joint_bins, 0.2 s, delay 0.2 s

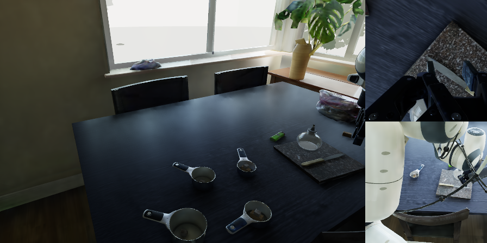R joints -28 32 -3 -125 5 158 -65, 479 -290 99, 2 0 -100, -50 87 -2, 41. Camera 186 513 483, 79 -42 -45, -47 -88 0

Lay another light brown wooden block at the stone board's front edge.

120 135 128 143 127 121 118 115
